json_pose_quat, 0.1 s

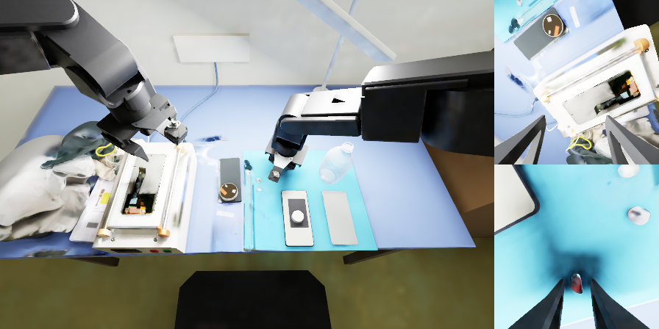R 550 -84 17, 0 0 -100, 43 90 0, 28. L 473 201 235, -2 -5 -100, -85 52 -1, 63. Base. Camera 221 25 587, 50 -1 -86, -1 -100 0
{"right": {"position": [0.550, -0.084, 0.017], "rotation": [0.001, 0.220, 0.976, 0.001], "gripper": 0.028}, "left": {"position": [0.473, 0.201, 0.235], "rotation": [0.022, 0.490, -0.871, 0.016], "gripper": 0.063}, "base": [0.000, 0.000, 0.000]}

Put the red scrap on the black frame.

{"right": {"position": [0.551, -0.084, 0.017], "rotation": [0.002, 0.220, 0.976, 0.002], "gripper": 0.001}, "left": {"gripper": 0.064}}
